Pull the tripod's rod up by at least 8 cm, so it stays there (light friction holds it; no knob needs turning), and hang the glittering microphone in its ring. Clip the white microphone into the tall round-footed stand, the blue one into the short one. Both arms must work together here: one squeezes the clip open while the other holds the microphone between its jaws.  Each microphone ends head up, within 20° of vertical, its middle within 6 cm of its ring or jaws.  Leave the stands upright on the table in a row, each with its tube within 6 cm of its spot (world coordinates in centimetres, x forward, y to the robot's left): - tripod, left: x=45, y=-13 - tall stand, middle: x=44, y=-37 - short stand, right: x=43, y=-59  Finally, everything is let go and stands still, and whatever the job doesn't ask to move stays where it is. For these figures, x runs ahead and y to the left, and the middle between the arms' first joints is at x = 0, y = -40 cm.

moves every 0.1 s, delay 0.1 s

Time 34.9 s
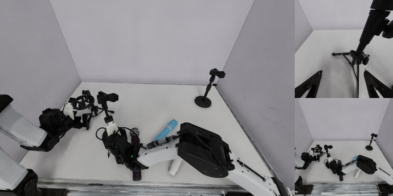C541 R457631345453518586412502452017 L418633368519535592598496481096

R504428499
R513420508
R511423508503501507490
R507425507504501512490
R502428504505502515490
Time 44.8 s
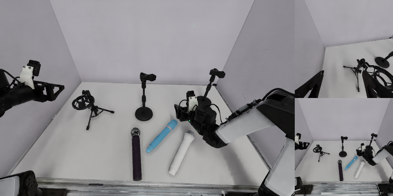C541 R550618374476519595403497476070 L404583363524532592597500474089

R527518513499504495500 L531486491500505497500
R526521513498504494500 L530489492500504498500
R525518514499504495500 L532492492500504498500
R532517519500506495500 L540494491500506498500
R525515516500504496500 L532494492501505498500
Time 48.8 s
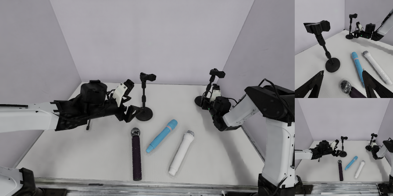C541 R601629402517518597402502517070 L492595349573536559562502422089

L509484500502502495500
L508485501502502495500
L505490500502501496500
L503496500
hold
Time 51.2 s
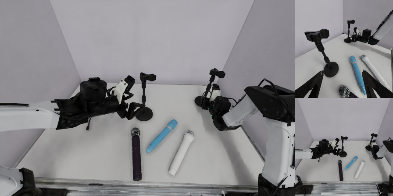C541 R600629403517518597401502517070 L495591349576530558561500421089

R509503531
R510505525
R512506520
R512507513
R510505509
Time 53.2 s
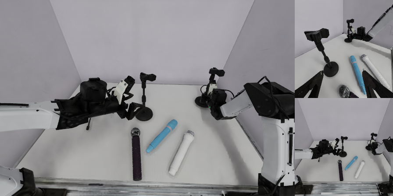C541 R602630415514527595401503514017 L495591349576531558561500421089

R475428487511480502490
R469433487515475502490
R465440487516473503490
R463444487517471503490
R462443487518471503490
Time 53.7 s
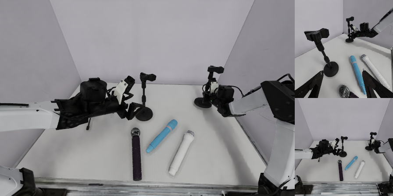C541 R595626408492535593400500492017 L495591349576531558561500421089

R461438487519470503490
R470434492521478503490
R469432492522477503490
R468434490522476503490
R465437487521472503490
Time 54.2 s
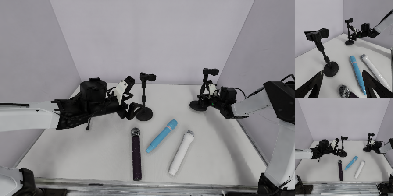C541 R585627403466536587406494465017 L495591349576531558561500421089

R463438485521470503490
R461440483520469503490
R460441482520468504490
R460443482519467504490
R460443484519467504490
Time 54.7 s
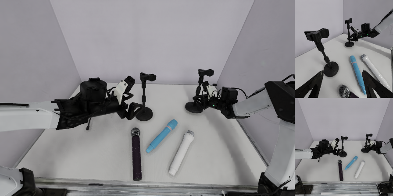C541 R576626397442532575419490442017 L495591349576531558561500421089

R461445485519467504490
R461450484518467504490
R460458480516466504490
R460466477513466503490
R460473475511466503490
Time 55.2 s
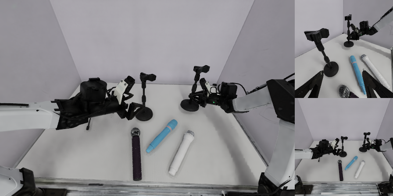C541 R566618392418524553444492417017 L495591349576531558561500421089

R458481473510465503490
R457486471509465504490
R465499474509471504490
R474507478507478505490
R482504482507484505490
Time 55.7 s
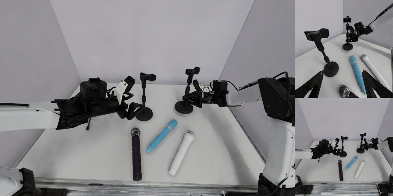C541 R556621387406523527471494405017 L495591349576531558561500421089

R486500487507488505490
R487493489509489505490
R487490490510489506490
R487489490510490506490
R488490491509491506490
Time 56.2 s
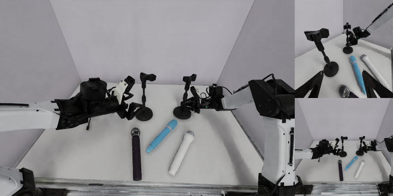C541 R555630385406524523475493403017 L495591349576531558561500421089

R488492491507492505490
R489494490505492505490
R489497489503492504490
R489499489502493504490
R490500489501493503490
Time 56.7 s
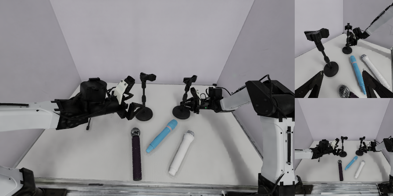C541 R554631385404520522478499402017 L495591349576531558561500421089

R490499489500494503490
R490498489499494503490
R490499489498495503490
R490498490498495502490
R491498490498495502490
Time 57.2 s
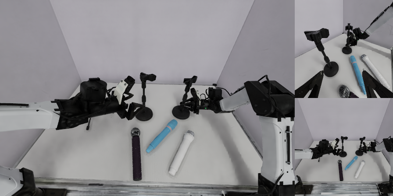C541 R554631385404519521479501402017 L495591349576531558561500421089

R491498490498495502490
R492499490498495502490
R494499492498496502490
R497499494498497502490
R500499497
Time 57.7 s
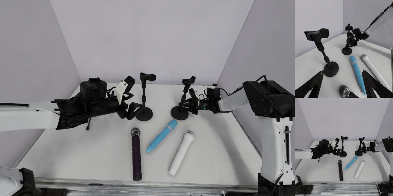C541 R552631383403518517483501401017 L495591349576531558561500421089

R502499498
R502499499
R502500500
hold
R502500501
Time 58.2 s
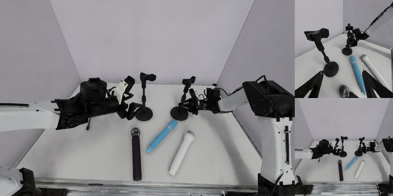C541 R551630382403517515484499401017 L495591349576531558561500421089

R502500501
R502500501
hold
R501500501500501499527
R500500500500501499527
R500500501500501499524
R501501503
R502502503501502498500
R501501503501502498500
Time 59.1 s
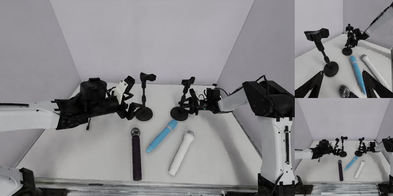C541 R551630382402516514486498401042 L495591349576531558561500421089

R511498501501502498528
R521494500501502499528
R533487497500503496518
R542478494500504493500
R536476492500502493500
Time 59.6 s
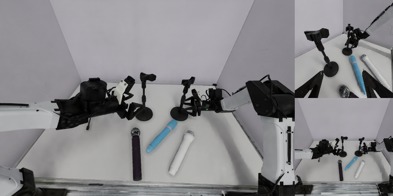C541 R557630381403519516483496402070 L495591349576531558561500421089

R529481485497507496500
R523492477493513500500
R519502471488519502500
R518501478489523503500
R513492491492525499500
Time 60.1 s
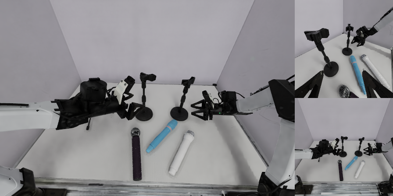C541 R567628370406524525471485405070 L495591349576531558561500421089

R509486495493525496500
R504483497492525493500
R500485496490525491500
R495492493487524489500
R494498490484524488500
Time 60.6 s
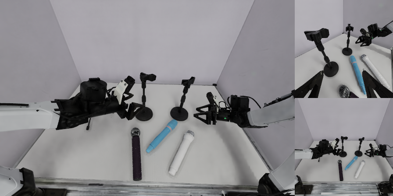C541 R568624364416532544449477417070 L495591349576531558561500421089

R495502488482525487500
R496505487480526486500
R497507486479526485500
R499509485478526484500
R500507486478526483500
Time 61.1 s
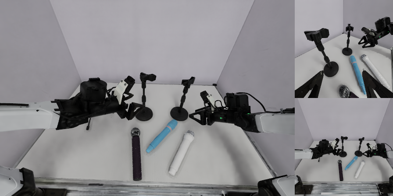C541 R561620356434553554427473437070 L495591349576531558561500421089

R500501489480526483500
R499496490482526483500
R500495489483526482500
R500496488483526482500
R501496487483526482500
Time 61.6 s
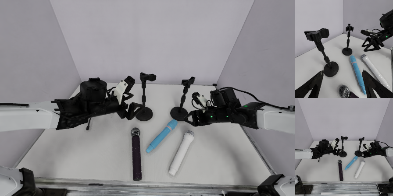C541 R555618349457575550412476460070 L495591349576531558561500421089

R501501487482526482500
R501504486481526481500
R500504486482526481500
R499502486483526481500
R499502485483526482500
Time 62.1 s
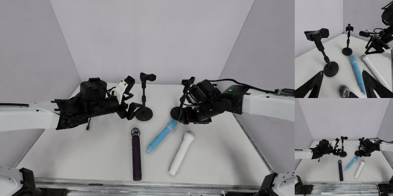C541 R549616344479589540403485483070 L495591349576531558561500421089

R499502485483526483500
R498504486484527484500
R497505487484527484500
R495509490485527486500
R493511493486527487500
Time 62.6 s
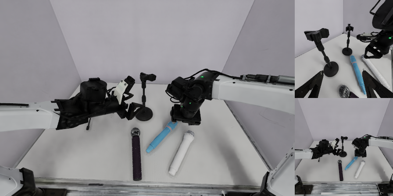C541 R542617340502598520401499514070 L495591349576531558561500421089

R492518498488528492500
R488523502489528496500
R487527508492527500500
R487526512495525502500
R489523514497521503500
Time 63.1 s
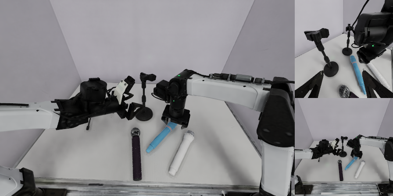C541 R536624341510599504410507542070 L495591349576531558561500421089

R493516514500516502500
R493513516501514502500
R493512516502512502500
R492513516501511502500
R494514515501510501500
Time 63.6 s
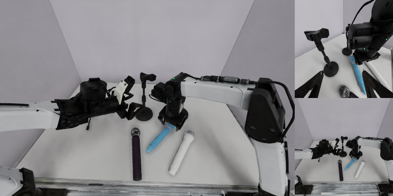C541 R533629343506600501418505557070 L495591349576531558561500421089

R495513515501509501500
R496512514501508501500
R496511513501507501500
R496511514501507501500
R497509512501506500500
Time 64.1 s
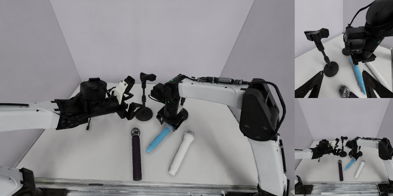C541 R531632345503600500422503563070 L495591349576531558561500421089

R499508511501505499500
R500506509501504499500
R501505508501503499500
R502505508501502498500
R502505508501502498500
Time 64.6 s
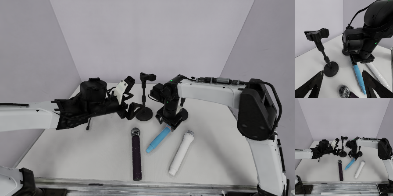C541 R530633347502600500424501565070 L495591349576531558561500421089

R503505507501502498500
R503503505
R503501503
R502499502
hold
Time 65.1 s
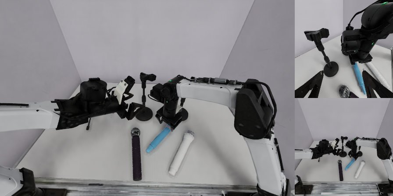C541 R530635348502600500426502567070 L495591349576531558561500421089

hold
hold
hold
hold
R500511500
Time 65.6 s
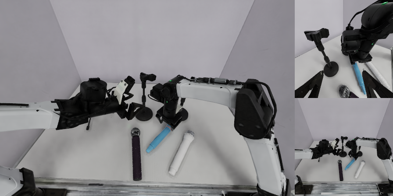C541 R530635349503600501426502567070 L495591349576531558561500421089

R500523500
R501534500
R503543498
R502539499
R500531501
R499521503
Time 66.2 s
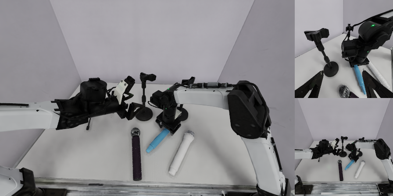C541 R531644348504600500426503567070 L495591349576531558561500421089

R500515502
R502513500
R504512498
R504511497499499498460
R505510496499499498460
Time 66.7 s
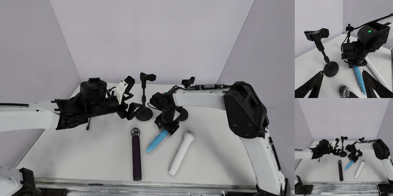C541 R530648350502600502426500567070 L495591349576531558561500421089

R505509496499499498460
R504508496499499499466
R504508496499499499467
R504507496499499499467
R504507496
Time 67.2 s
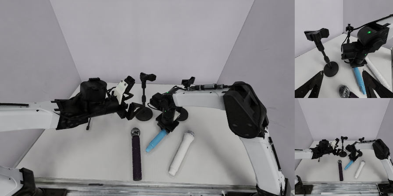C541 R530648350502600502426500567034 L495591349576531558561500421089

R504492496
R504477495
R503468495
R509455494501497499490
R513445496505494501490
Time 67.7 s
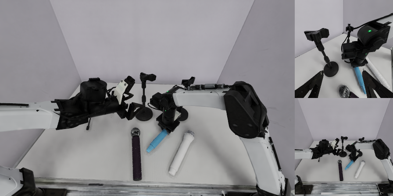C541 R531647349504600501426503567034 L495591349576531558561500421089

R517442494506493502490
R526444493510489504490
R536453492512486504490
R537466492511485503490
R534467498514484504490
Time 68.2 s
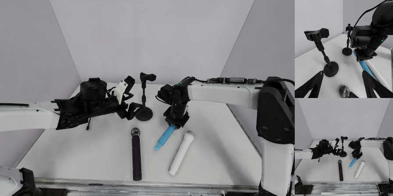C541 R540632345503600508420497560034 L495591349576531558561500421089

R529466503517482505490
R525470503516483505490
R527467506519483505490
R528466510521482506490
R522473510519485504490
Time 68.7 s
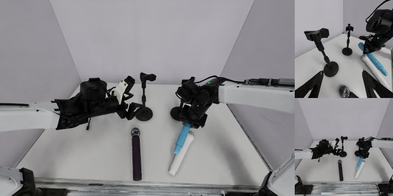C541 R553624343497598521412487546034 L495591349576531558561500421089

R523470514521485504490
R522469518524484504490
R528470521527484503490
R529466524531484503490
R524463530533484504490
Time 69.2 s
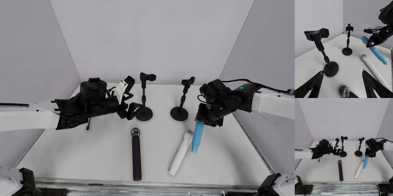C541 R567617345491591541407477529034 L495591349576531558561500421089

R520463533534484504490
R514465533532485503490 L514493503504504500500
R508466532531486503490 L527487506509507499500
R503466529528486503490 L536482509513510498500
R502466529528487504490 L546471509516512495500
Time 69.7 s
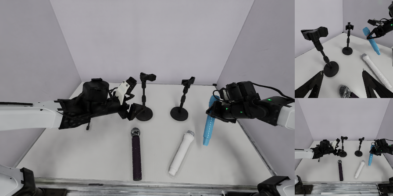C541 R579611353485576564405471513034 L497593350576532557559502420089

R503464528528488504490 L550461509519513493500
R503463528529488504490 L552455509520513491500
R502461528529488503490 L553460509517510490500
R500458528530488503490 L553467508513507490500
R499457528530488502490 L553472508510504489500
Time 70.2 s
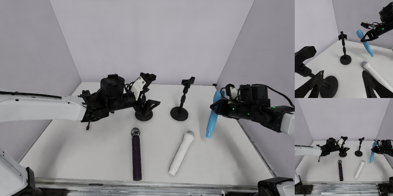C541 R586608360480561577405468501034 L514589355583522552550513415089

R496461523526489502490 L541475506508502490500
R497461525526488501490 L538480508503496489500
R497461527527488501490 L538484511498490488500
R498462526527488500490 L538485513496488487500
R496459527528487499490 L540491516493487487500
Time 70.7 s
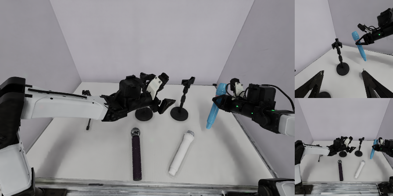C541 R590603368475544586406468489034 L530588357584515552551511415089

R493454528530486498490 L537496521491485487500
R492452528530486497490 L534494525491485487500
R487449529530485496490 L527496532494490491500
R483443530530485495490 L521497537497496496500
R480436532531484494490 L518497544500500499500
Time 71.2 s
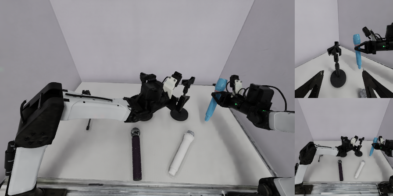C541 R590601377467530590407472475034 L544590363578512562562499422089

R483439525528487495490 L512496536
R478441524526487493490 L510499531501502501500
R473444524523486492490 L512501523501504502500
R468444529522485491490 L518498520502506501500
R470449523520486492490 L515498516502505501500
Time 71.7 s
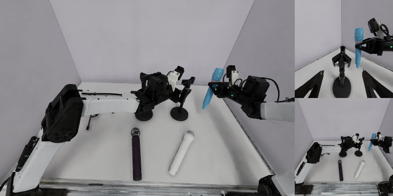C541 R587593387460517590409481463034 L548590375577511563564498423089

R468455517518487492490 L512500514501504502500
R470461512516488493490 L510500511501503502500
R472462512515489493490 L510497509
R474465510514489494490 L509497508
R478469507512490495490 L507498508
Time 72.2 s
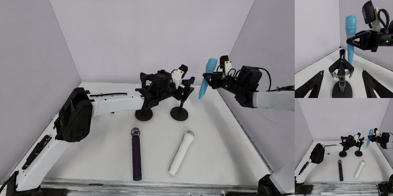C541 R580584397452510587412494453034 L554591380579512561561500421089

R479471505511491496490 L506497507
R480473503510491496490 L504497506
R480473503510491496490 L504496506
R480473502510492497490 L504495506
R480473502510492497490 L504495507
